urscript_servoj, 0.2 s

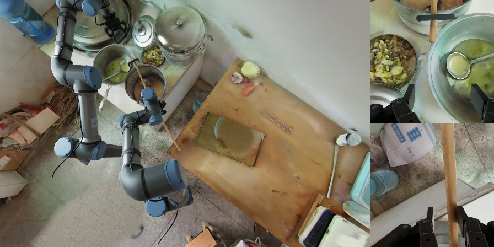R joints -43 -111 -105 -56 89 168, 480 1 65, -2 -5 -100, -85 53 -1, 32. L joints -65 -151 -21 -119 77 150, 768 463 149, -24 -35 -91, -84 55 1, 70. Camera 312 -311 1295, 15 9 -99, 51 -86 0
servoj([-0.7539, -1.9424, -1.8413, -0.9826, 1.5531, 2.9284]) # right
rq_move(163) # right
servoj([-1.1272, -2.6436, -0.3708, -2.0798, 1.3520, 2.6137]) # left
rq_move(51) # left

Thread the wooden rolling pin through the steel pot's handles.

servoj([-0.7548, -1.9449, -1.8364, -0.9913, 1.5549, 2.9275]) # right
rq_move(91) # right
rq_move(50) # left
